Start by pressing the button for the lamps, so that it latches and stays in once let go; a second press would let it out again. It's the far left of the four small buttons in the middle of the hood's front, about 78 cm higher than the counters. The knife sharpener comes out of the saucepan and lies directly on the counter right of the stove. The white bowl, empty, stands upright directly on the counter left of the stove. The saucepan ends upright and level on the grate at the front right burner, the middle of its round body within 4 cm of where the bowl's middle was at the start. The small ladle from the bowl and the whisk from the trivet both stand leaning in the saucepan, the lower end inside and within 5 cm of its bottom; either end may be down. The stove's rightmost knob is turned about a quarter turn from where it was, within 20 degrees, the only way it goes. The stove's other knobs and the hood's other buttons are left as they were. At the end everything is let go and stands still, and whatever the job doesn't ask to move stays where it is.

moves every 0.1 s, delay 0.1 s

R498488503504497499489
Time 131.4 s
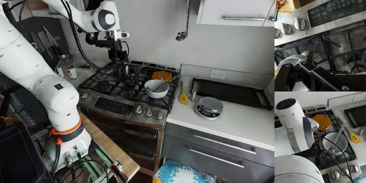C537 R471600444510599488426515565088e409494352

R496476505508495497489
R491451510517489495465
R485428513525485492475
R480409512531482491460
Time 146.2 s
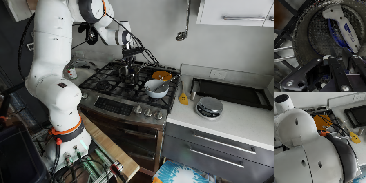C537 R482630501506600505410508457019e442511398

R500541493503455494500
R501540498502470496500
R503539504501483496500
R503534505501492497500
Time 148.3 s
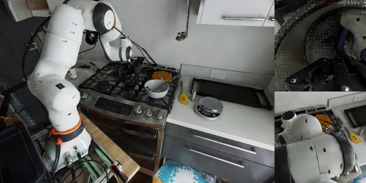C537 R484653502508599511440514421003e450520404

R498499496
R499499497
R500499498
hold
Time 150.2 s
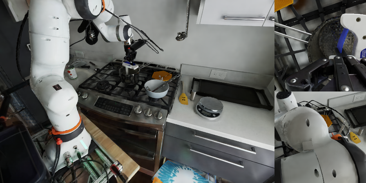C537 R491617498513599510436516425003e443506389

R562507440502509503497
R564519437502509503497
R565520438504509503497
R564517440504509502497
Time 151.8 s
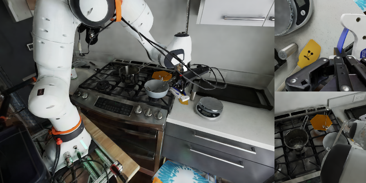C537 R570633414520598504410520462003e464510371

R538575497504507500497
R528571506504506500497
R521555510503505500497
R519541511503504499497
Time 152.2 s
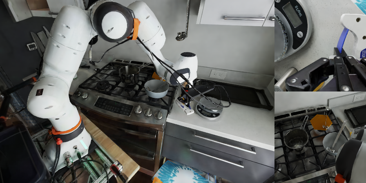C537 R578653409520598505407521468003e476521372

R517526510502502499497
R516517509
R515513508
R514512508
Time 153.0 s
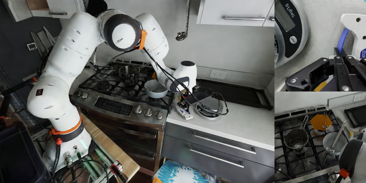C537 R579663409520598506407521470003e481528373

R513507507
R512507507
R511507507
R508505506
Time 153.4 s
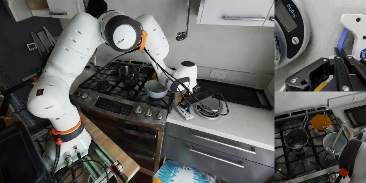C537 R580663410521598506407521471003e482529374

R505503503
R503500500
R500498498
R499497497
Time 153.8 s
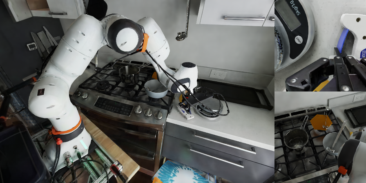C537 R582665412521598506407522472003e483531376

R498497498
R497498499
R497498499
R497498499
R497498499
R497498499
R497498499
R497497499500500500515
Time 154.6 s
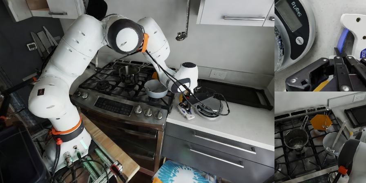C537 R583665411521597506407522471003e483531376

R496497499500500500515
R496498499500500500515
R496499499
R493489498
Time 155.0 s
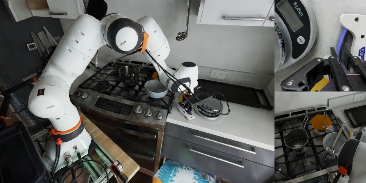C537 R583664411522597506407523471018e483530375

R491477498500500501500
R491456499500505502500
R491438501500510502500
R489423509502522504500
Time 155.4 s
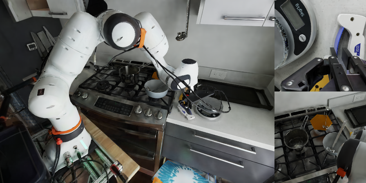C537 R582658411522597506407523472018e479526375

R488415517503532505500
R474426529503540506505
R463440538503545506505
R453459547503548506509
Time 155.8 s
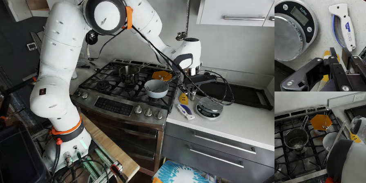C537 R579636414519598504402519496018e470516374

R447473550504549506500
R445481550504550507508
R445483549504550507500
R446482548503549507508
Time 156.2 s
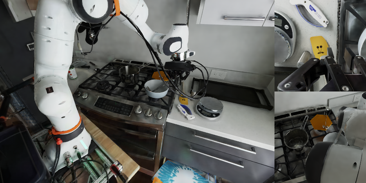C537 R561623433512599501413510549029e458509379

R447480547503549506505
R453481542502544505507
R460483537502540504500
R471487527502531503500
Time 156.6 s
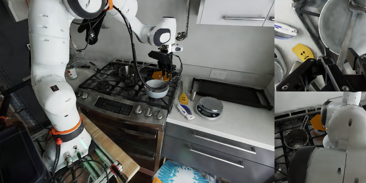C537 R544618449506600501444503583037e451506382

R481491519501524502500
R492495508500516501500
R498497502499510501500
R502499499499507500500
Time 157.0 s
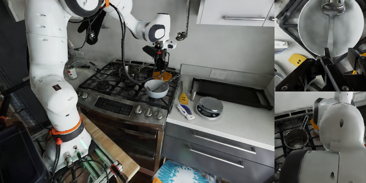C537 R537615455504600502462500592038e448505383

R503499499499505500500
R503499500499504500500
R502499501499504500500
R502498502499503500500
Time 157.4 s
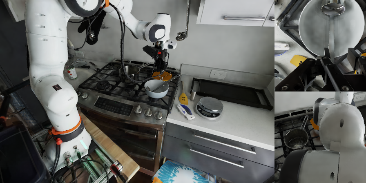C537 R538615454503600502465500594038e448505383

R502498503
R502498503
R503498502
R504499502
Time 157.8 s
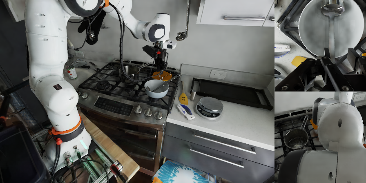C537 R537615455503600501467500594038e448505383

R504500501
R503501501
R502502501
R502503501
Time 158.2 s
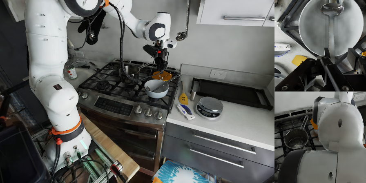C537 R538614455503600501467500594038e448505383

R502503501
R510509504501500498500
R519514508501500496500
R536525515503500492500
R551535521504500489500
R557541522504499488500
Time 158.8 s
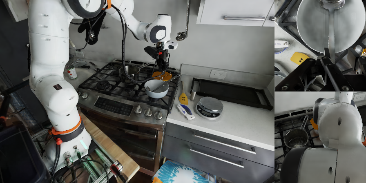C537 R542617457507600503468500595038e451508386

R557543522503499488500
R547539517502499491500
R537534513501499493500
R526526509501498495500
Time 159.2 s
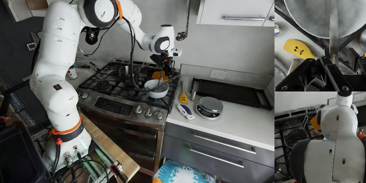C537 R556630462516599506468499595038e458516393

R518520506501498496500
R513514503501498497500
R510510502501498497500
R508505501501498498500
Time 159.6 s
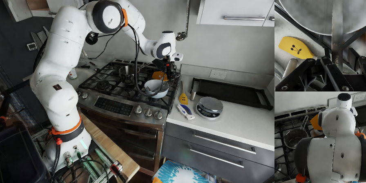C537 R560637464518598506468500595038e462522396

R506502501
R505499501
R505499501
R504499501
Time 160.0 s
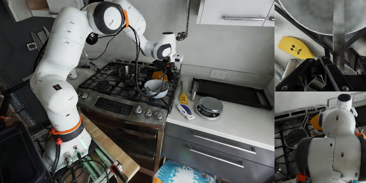C537 R561639464518598506469500595038e463523397

R504499501
R503499501
R502500501
hold
hold
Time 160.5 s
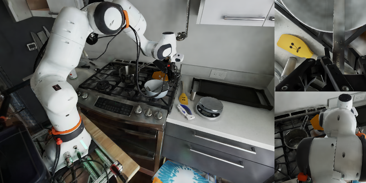C537 R562638464519598507468499595038e463523396

hold
hold
hold
hold
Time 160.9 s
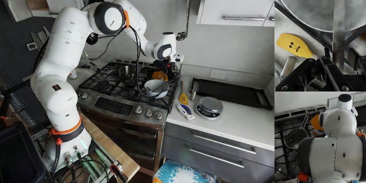C537 R562638465519598507467499594038e464523396

hold
R500500499500501500462
R499500499500501500462
R500500499500501500464
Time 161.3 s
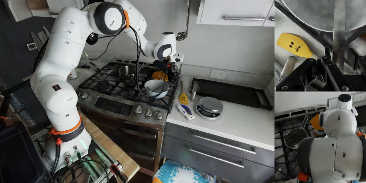C537 R562638464519598507466500594029e464523396

R500500499500501500479
R500486500500501500482
R500473501501501501482
R494450501502495501482
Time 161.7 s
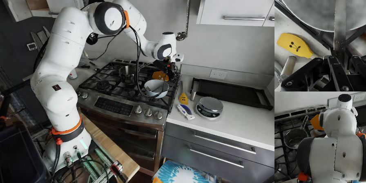C537 R562638465519598507466500594018e463522395

R488429500503490502490
R476412506505477500490
R466403512507466499490
R447418526509461498490
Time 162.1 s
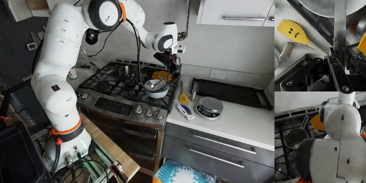C537 R562621468521597513454498589018e460517391

R429438537509461498490
R415463546508464499490
R409480551507467499490
R409488553507469499490
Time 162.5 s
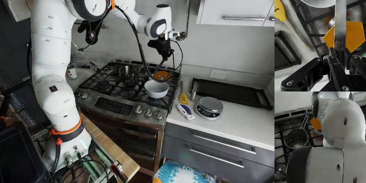C537 R546601480517595527424495565018e452507384

R411489552508469499490
R412487552508470499490
R414485550508470499490
R415483550508470498490
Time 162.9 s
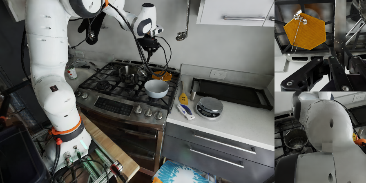C537 R521598499509592537407495537018e446505384

R415483550508470498490
R415483551508471498490
R415483552508471499490
R422494550508472499490
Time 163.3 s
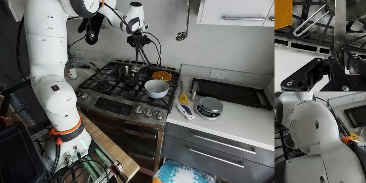C537 R500595514501590544401497510018e443505386

R429506550507474500490
R453532537506481501490
R473554526504489502490
R490565515503494503490
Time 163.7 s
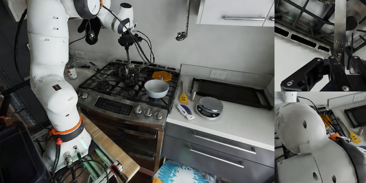C537 R477597527492588547402501482018e442507391

R497568507502497503490
R498556501502498503490
R496543497502499503490
R494526496502500503490
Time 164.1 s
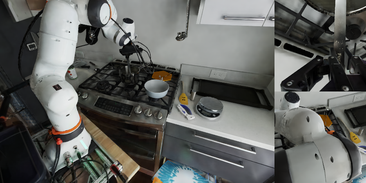C537 R477617530490587548402501479018e448514398

R493514495502500502490
R493507494
R494506494
R494504494
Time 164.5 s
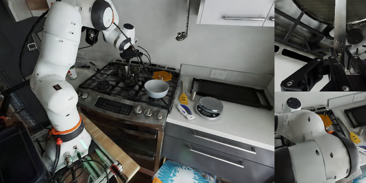C537 R477623529490587549402501479018e450516399

R494503495
R494502495
R494502496
R494502496
R493502496
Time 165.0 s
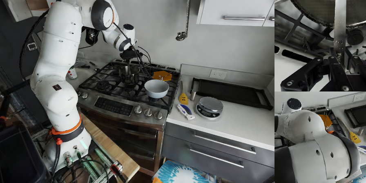C537 R477623529490587549402501479018e450516399

R494501496
R495500497
R497499498
R498498498
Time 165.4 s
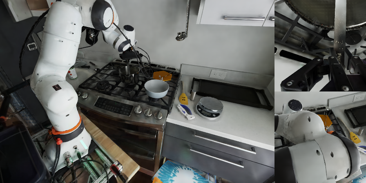C537 R476624529489586550402499479018e450516399

R499498498
R499498498
hold
hold
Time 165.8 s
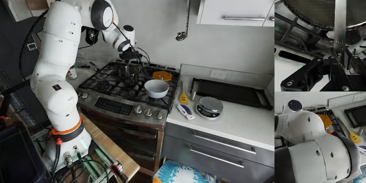C537 R475624528489586550402499479018e449515399

R501498500
R502498500
hold
hold
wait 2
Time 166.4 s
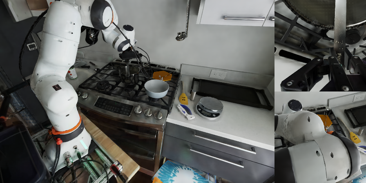C537 R476623528489586550402499479018e449515399

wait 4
R500501499499500501522
R500501499499500501522
R500501499499500501522
R500500500500500500513
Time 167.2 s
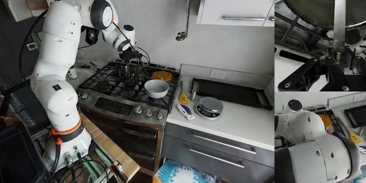C537 R476623528489586550402499479033e449515399

R499489492500499501500
R499479484
R512468475498505500500
R525461467497512499500
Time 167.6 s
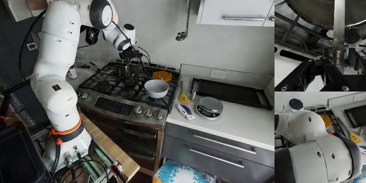C537 R477621527488586549402498479040e449514397

R548469469494525500500
R566481473493536501500
R580499475492540501500
R585513477492539500500
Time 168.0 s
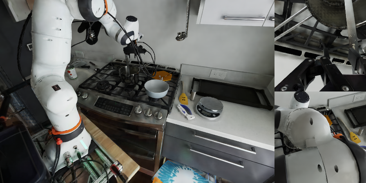C537 R492611518499588547400496505040e445508391

R587523481492536500500
R589528485493534500500
R591533490493532500500
R592538494493530500500
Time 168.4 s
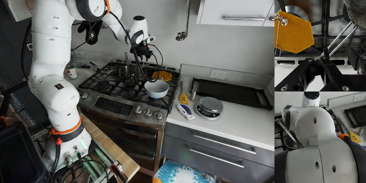C537 R517614506514591538410496542040e447510393

R589544500494525499495
R585547505494521499495
R573547511495515498492
R563545515496511497500
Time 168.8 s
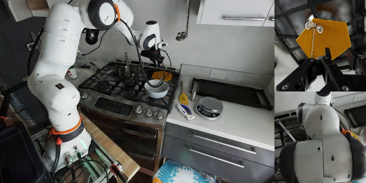C537 R541624500520594529424496565035e455519399

R549537516497507497495
R539530514497505497500
R526520512498503497500
R518512510498502497500
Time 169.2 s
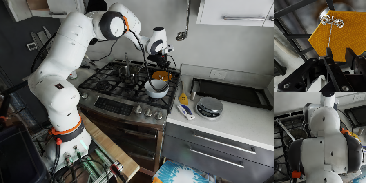C537 R554633502522594526429497571030e462530405

R511507509498501497500
R508506507498501497500
R507507506498501497500
R507508505497501497500
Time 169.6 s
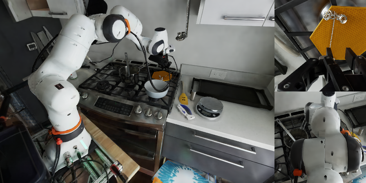C537 R556633503522594526430497571030e463533406

R506508505498500497500
R504507505
R502505505
R501501503
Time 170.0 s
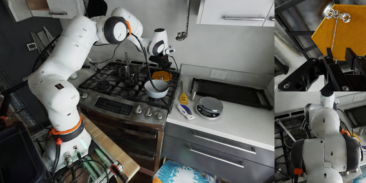C537 R557635503524594524430500572030e464535407

R501498502
R500497500
R500497499
R499499498
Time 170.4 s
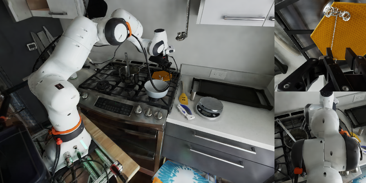C537 R557636504525594524430500571030e464536408

R499499498
R499499498
R499499498
R499499497
R499500497
R502511500499501501500
R505523504
R508536508
R512545512500502500500
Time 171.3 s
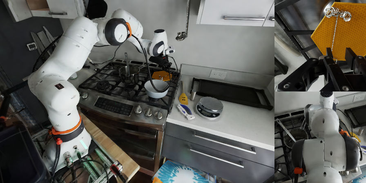C537 R558638504524594523430500572030e465538408

R515543515
R516538516
R515528515
R513519513
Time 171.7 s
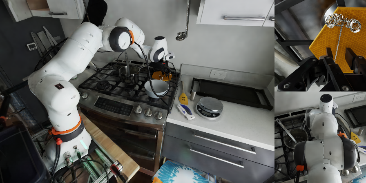C537 R559648505524594522431500573030e467545411

R511510511
R509504508
R507502506
R506501505
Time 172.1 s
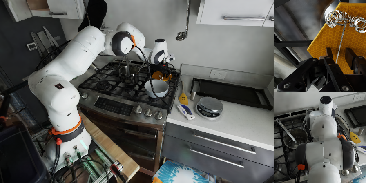C537 R561653507525594523431500573030e468550412

R505502504
R505503503
R504504503
R503504502
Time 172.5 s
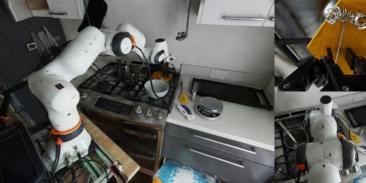C537 R561652508525594524431500573030e468551412

R502502501
hold
hold
R499498499
